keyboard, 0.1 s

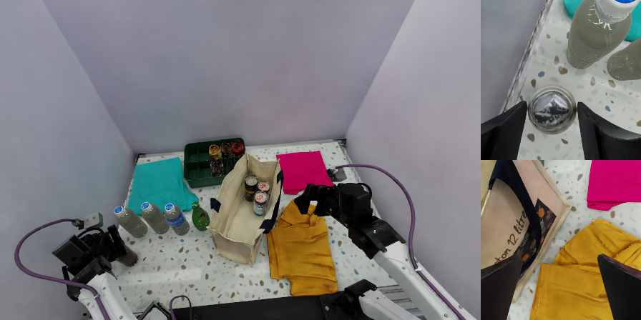R 217 669 362, -36 48 80, 92 32 22, 85. L -450 746 232, -34 64 69, 90 1 44, 57. Camera 901, -2 78 62, 100 2 0

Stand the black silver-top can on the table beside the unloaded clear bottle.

L> d2 f4 s2 k1 l1 x40
